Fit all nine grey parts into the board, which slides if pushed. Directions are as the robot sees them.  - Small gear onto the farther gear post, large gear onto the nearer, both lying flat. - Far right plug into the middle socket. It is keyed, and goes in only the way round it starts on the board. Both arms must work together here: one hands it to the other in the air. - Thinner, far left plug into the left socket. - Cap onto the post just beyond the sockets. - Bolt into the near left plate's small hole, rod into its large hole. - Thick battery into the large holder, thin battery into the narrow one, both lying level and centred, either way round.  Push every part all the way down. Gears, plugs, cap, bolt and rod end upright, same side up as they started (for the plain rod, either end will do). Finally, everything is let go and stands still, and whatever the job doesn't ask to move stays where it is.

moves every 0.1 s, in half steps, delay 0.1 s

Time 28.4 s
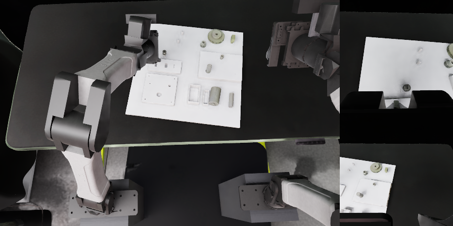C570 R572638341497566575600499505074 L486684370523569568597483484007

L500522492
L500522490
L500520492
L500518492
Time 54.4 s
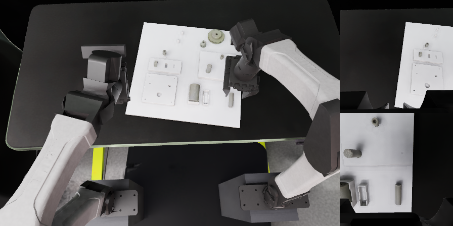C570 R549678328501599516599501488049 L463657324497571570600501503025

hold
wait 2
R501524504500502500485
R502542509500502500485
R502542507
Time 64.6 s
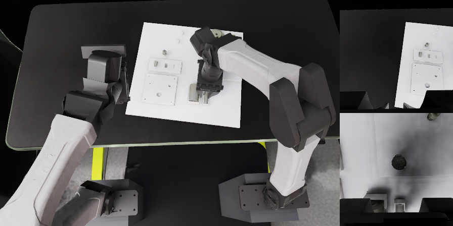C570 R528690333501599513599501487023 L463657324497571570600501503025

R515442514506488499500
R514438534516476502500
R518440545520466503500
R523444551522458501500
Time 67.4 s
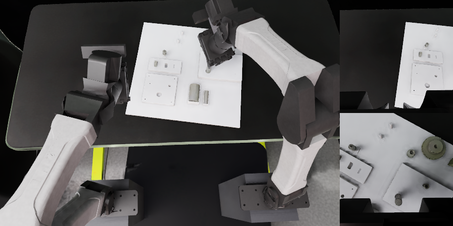C570 R532676354485593534592501538023 L463657324497571570600501503025

hold
hold
hold
R499518506500500500517
R497534512500500500517
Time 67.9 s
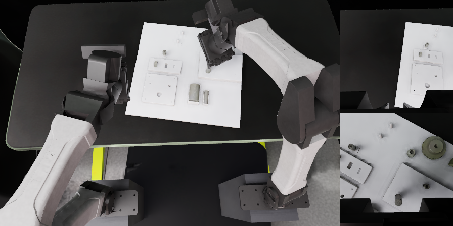C570 R532676354485593534592501538032 L463657324497571570600501503025

R498536510498500500508
R501540502
R502536500
R501534502
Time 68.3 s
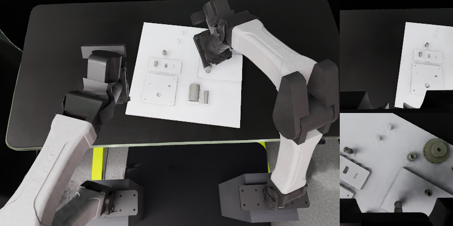C570 R531681358485592535592501538040 L463657324497571570600501503025

R503532497
R504530493
R504530493
R504530493
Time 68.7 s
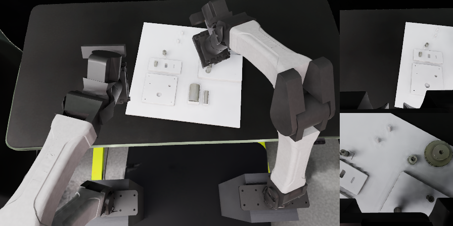C570 R531683359484592536592501538040 L463657324497571570600501503025

R504534493
R504530491
R505524489
R505520487
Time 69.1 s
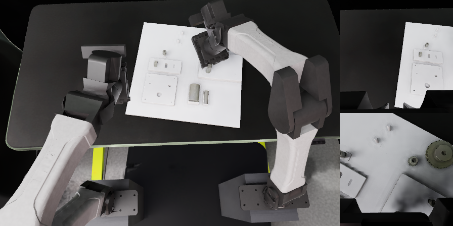C570 R531685360485592535592501538040 L463657324497571570600501503025

R505516487
R505516487
R506516485
R506516485
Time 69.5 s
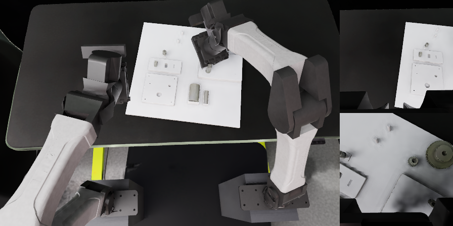C570 R531686360485592535592501538040 L463657324497571570600501503025

R505512489
R503506495
hold
hold
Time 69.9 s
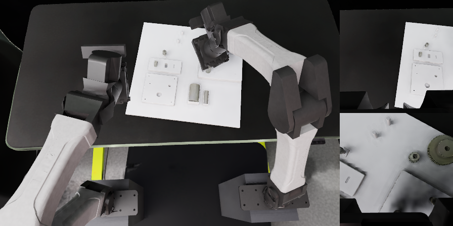C570 R531687358485593533592501538040 L463657324497571570600501503025

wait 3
R500500500500500500460
R500500500500500500460
R500500500500500500474
R500500500500500500487
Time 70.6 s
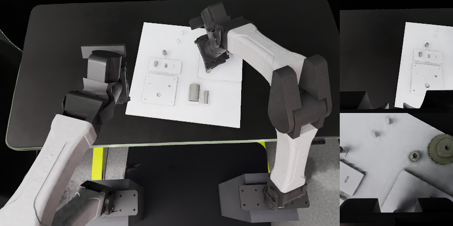C570 R531687358485593533592501538013 L463657324497571570600501503025

R498500500500500500487
R500500500500500500487
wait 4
R498498500
R498494501
R498488501
R497482503
R497474505
R496466507
R494460509
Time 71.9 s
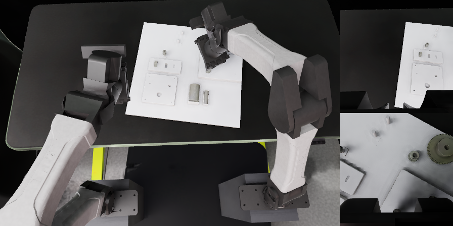C570 R531686358485593533592501538013 L463657324497571570600501503025

R494458509
R483454502503498503490
R472452497504496501490
R446456487502490500490
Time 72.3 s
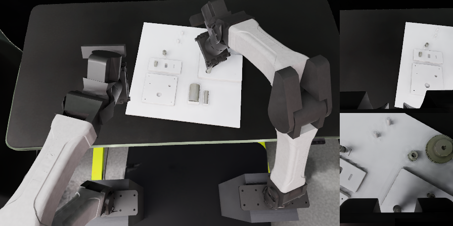C570 R532684357487595530592501539013 L463657324497571570600501503025

R420456483504486501490
R427464488506488501490
R428480483502486499490
R429488477499484498490
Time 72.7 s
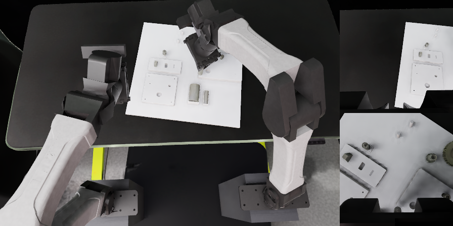C570 R521680352484595528588501547013 L463657324497571570600501503025

R422490473497482495490
R411486470497478495490
R407484469499476496490
R410486472499476498490
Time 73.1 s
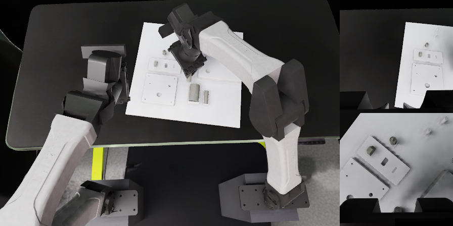C570 R510681346484597520582501557013 L463657324497571570600501503025

R414488471499476498490
R422488475500478498490
R429488477500482498490
R449486488502488500490
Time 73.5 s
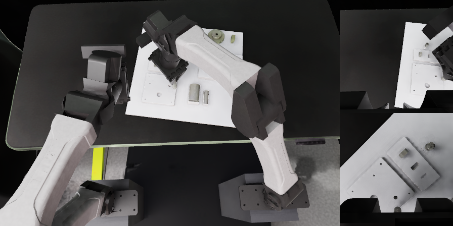C570 R498682340486598515575501566013 L463657324497571570600501503025

R456488494504492501490
R463490493502492500490
R463492491502494500490
R462492489504494501490
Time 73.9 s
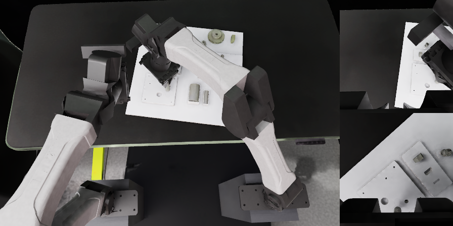C570 R494682339486598513572501569013 L463657324497571570600501503025

R464490489503494503490
R471492493
R475496494
R477500494502498500490
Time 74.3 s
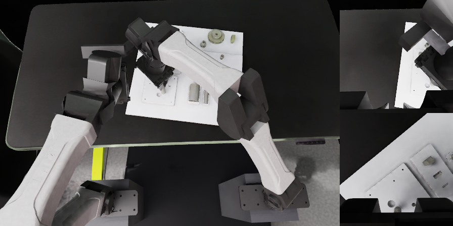C570 R491683338485598513571501571013 L463657324497571570600501503025

R475504494
R476500496
R482492498
R484486500
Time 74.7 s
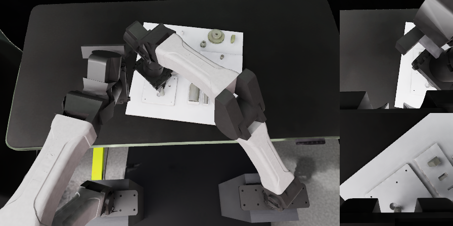C570 R490685337486598512570501572013 L463657324497571570600501503025

R484486500
R484486500
R484486500
R485488501
R492494498
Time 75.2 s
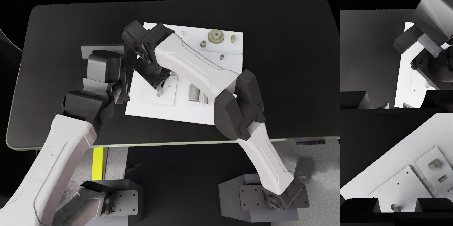C570 R488684337485598513569501572013 L463657324497571570600501503025

hold
hold
hold
hold
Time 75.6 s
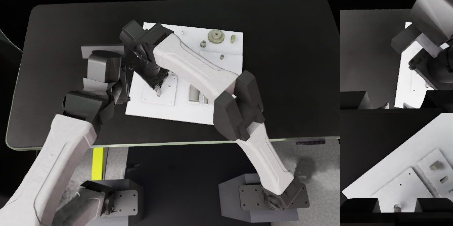C570 R488683337485598513570501572013 L463657324497571570600501503025

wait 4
R502508499499500498490
R504514499495500495490
R502516499
R497512503
R497504503
R497506503
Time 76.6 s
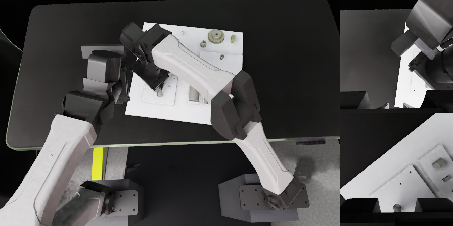C570 R488685336487599511570501572013 L463657324497571570600501503025

R497506503
R497506503
R497506505
R496506507
R496506509
R495506511
R496508509
R499508506
R499504504
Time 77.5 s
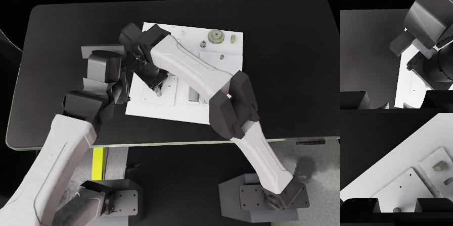C570 R488687337487599511570501572013 L463657324497571570600501503025

hold
R501502502
R501502502503500503490
R502502500505500505490
R504502499508500508490
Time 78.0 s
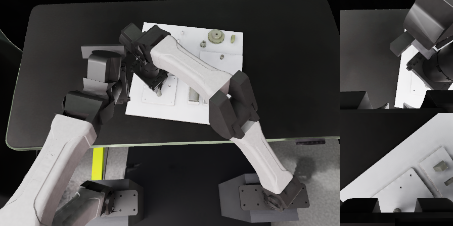C570 R488687337486598512570501572013 L463657324497571570600501503025

R506502499508500510490
R507502498510500511490
R507502498510500511490
R507502496510500511490
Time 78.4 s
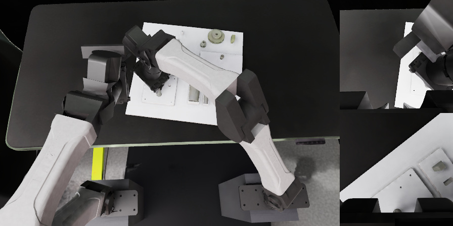C570 R488687337481597517570501572013 L463657324497571570600501503025

R507502496508500508490
R505502497507500506490
R505502497505500505490
R507504498
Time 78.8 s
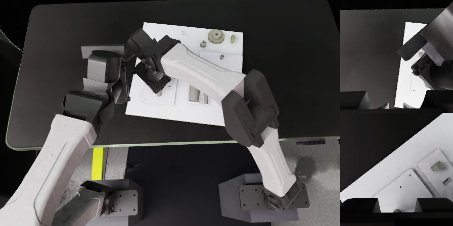C570 R488687337477595521570501572013 L463657324497571570600501503025

R507504498
R507502498
R507502498
R505502497
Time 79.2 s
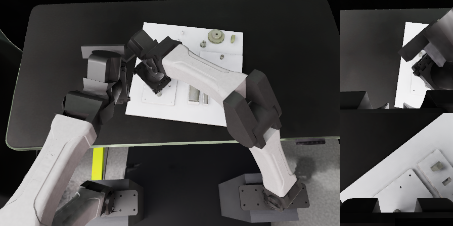C570 R488687337476595522570501572013 L463657324497571570600501503025

R505504497
R507502498
R506502499
R507502498
R502502499500500502520
R502502500500500502520
R502500500500500502519
R502500499
R505488495
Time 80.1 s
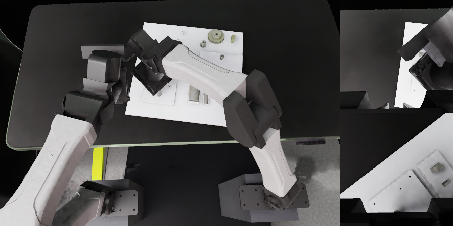C570 R487687337476594522570501572033 L463657324497571570600501503025

R508474494
R511444490
R510414492
R523402514506504508500
R540402532511508513500
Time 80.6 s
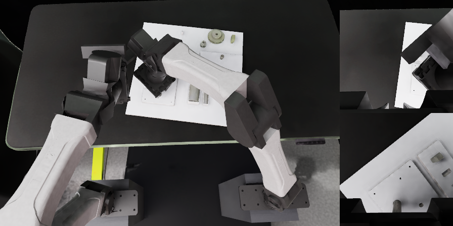C570 R491684334481597517570501571033 L463657324497571570600501503025

R543414533511508513500
R560434541512512511500
R571456538508514508500
R582474536507516506500
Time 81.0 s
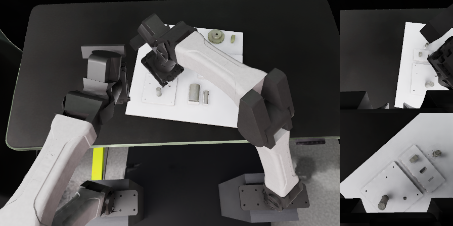C570 R498677340479595523575501566033 L463657324497571570600501503025

R562476525505512505500
R562472525507514506500
R565466530511518507500
R577464537511522507500
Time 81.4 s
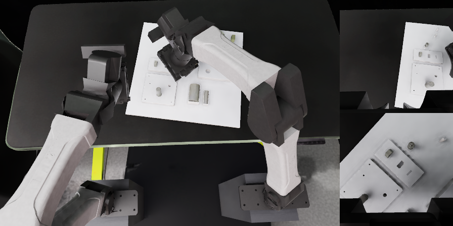C570 R508679345481595525581501558033 L463657324497571570600501503025

R565462530509518506500
R565466530509520506500
R567468531509522506500
R576468535511526505500
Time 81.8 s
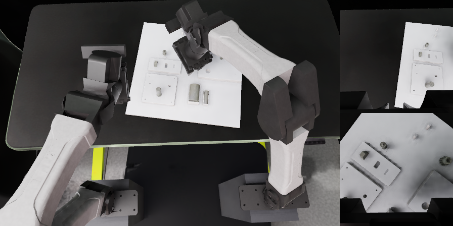C570 R519679351483594528587501549033 L463657324497571570600501503025

R563468528509520504500
R565466528509520504500
R567466529511520505500
R573468532511522505500
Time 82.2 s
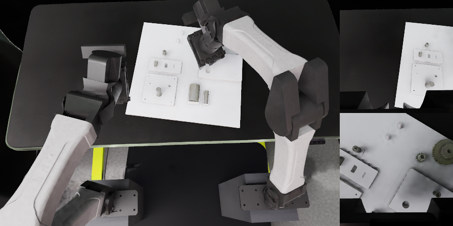C570 R529679357486594532592500539033 L463657324497571570600501503025

R573470532509520504500
R561470527509516504500
R546472523509512504500
R537474519509508504500
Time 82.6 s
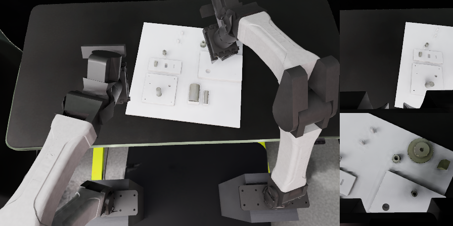C570 R539679362489593534596500529033 L463657324497571570600501503025

R527474515507506504500
R521478513507504504500
R517480514507502504500
R517484516507502504500
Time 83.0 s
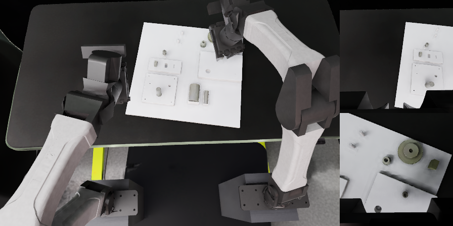C570 R542679363490593535596500526033 L463657324497571570600501503025

R519488517508502502500
R519490517506502501500
R517494516
R513494513
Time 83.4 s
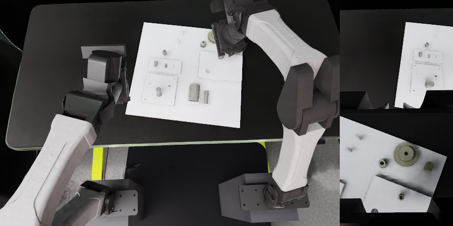C570 R544679365490592537597500525033 L463657324497571570600501503025

R510494511
R508490510
R508488510
R508488510
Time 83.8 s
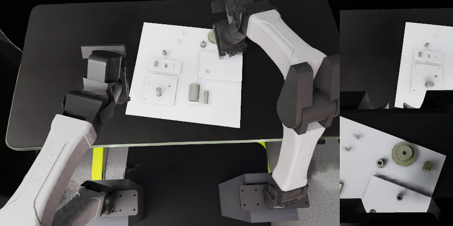C570 R544679365491593536597500524033 L463657324497571570600501503025

R507488512
R506488510
R502488509
R499492504
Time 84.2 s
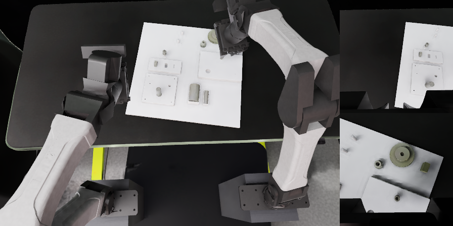C570 R546679366491592537597500525033 L463657324497571570600501503025

R495492503
R496494501
R498494500
R498496500
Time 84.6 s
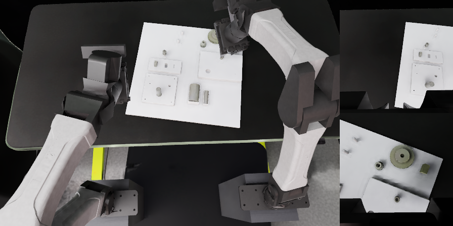C570 R545678367490592538597500525033 L463657324497571570600501503025

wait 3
R498516508
R497530514
R497534512
R499548506
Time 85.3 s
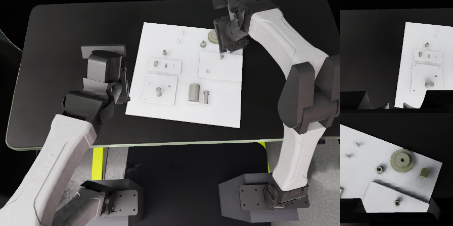C570 R545678369489590541597500525033 L463657324497571570600501503025

R499552504494500499500
R499552504494500499500
R500548498492500498500
R501546494490500498500
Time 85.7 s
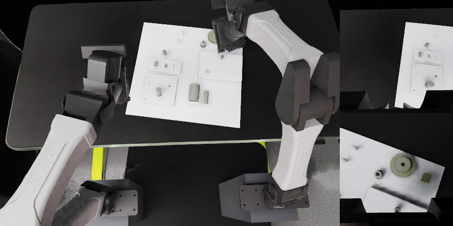C570 R544682371489590542597500525033 L463657324497571570600501503025

R501546494490500498500
R500544498492500498500
R500542500494500499500
R500540498494500499500
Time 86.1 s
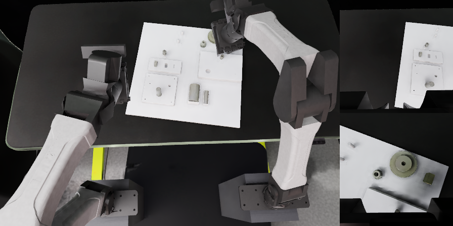C570 R544685372489591541597500525033 L463657324497571570600501503025

R501534496494500499500
R502532492492500498500
R502532490492500498500
R502530490492500498500
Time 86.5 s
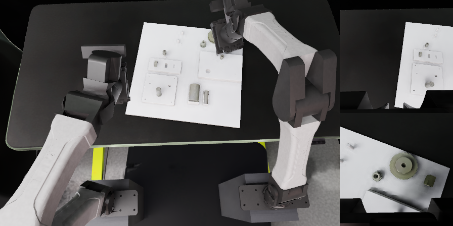C570 R544686372489590541597500525033 L463657324497571570600501503025

R502530490492500498500
R502530490492500498500
R502526492494500499500
R501516494
R501508494
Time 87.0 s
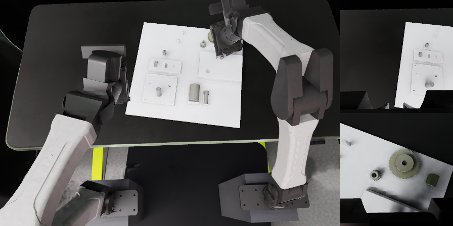C570 R544688372489591539597500525033 L463657324497571570600501503025

R501506494
R501506494
R501506494
R501504494
R501502496
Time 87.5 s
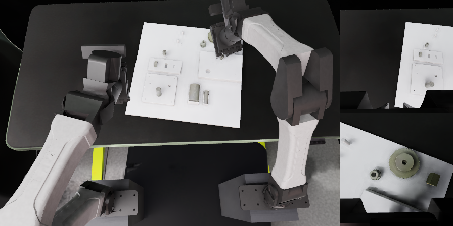C570 R544689372489591539597500525033 L463657324497571570600501503025

hold
hold
hold
hold
R500498502500500500466
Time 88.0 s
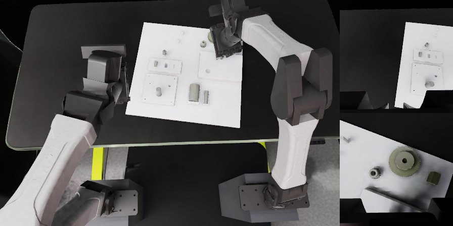C570 R544689371490592538597501525033 L463657324497571570600501503025

R500498502500500500466
R500498502500500500481
R500498502500500500490
R500498502500500500490
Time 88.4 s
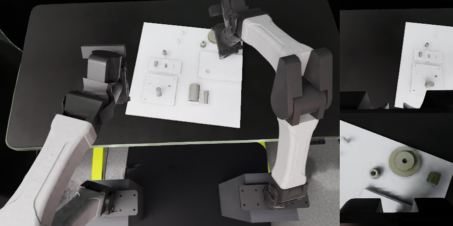C570 R544689371490592538597501525010 L463657324497571570600501503025

R500498502500500500490
hold
hold
hold
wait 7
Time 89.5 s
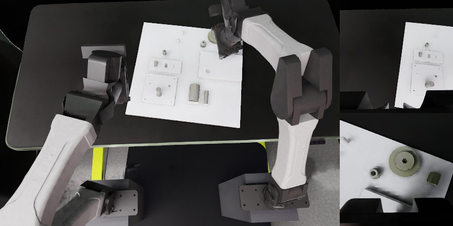C570 R544689371489592538597501525010 L463657324497571570600501503025

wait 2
R500496502
R500494500
R500488502
R500484502
R499478504
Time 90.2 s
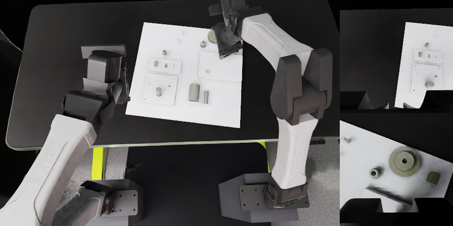C570 R544688371490592538597501525010 L463657324497571570600501503025

R497476503
R497472503
R500470502
R487468495502498500490
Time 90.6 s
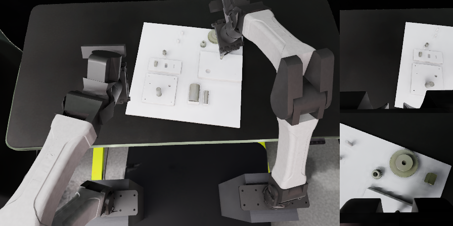C570 R544685372490592538597501525010 L463657324497571570600501503025

R474464488500496500490
R449468473500490500490
R426472468500486500490
R428476466500486500490
